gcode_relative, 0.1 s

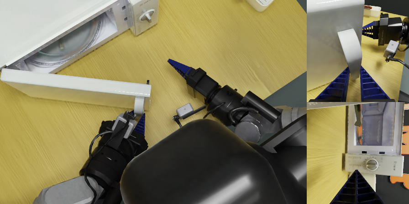R 340 -197 96, 93 33 -19, 18 6 98, 0. L 263 -43 139, 41 -76 -51, -88 -48 0, 23. Camera 131 0 1116, 14 -9 -99, -56 -83 0

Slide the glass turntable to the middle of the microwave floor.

T2 G91 G1 X4.6 Y-4.1 Z0.4 A0.0 B0.0 C1.1 S0.0
